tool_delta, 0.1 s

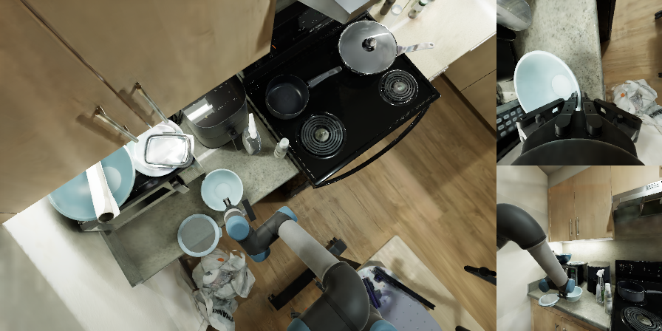R -73 1304 71, -15 94 31, 41 34 -85, 6. Camera 1371, 0 98 19, 100 0 0

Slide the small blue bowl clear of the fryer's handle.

R500503498500500500494
